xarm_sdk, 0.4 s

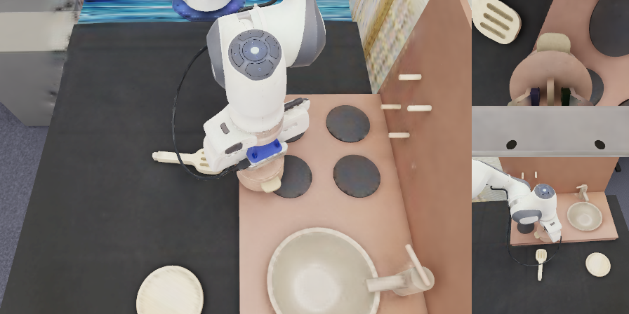R 589 125 118, 1 6 -100, -43 90 5, 25. Camera 912 88 749, -45 -1 -89, 1 100 -1
arm.set_servo_cartesian([588.9, 125.0, 117.7, 177.1, 1.8, -154.8])
arm.set_gripper_position(268)

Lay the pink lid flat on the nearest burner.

arm.set_servo_cartesian([588.4, 125.7, 134.1, 177.1, 1.8, -154.7])
arm.set_gripper_position(0)
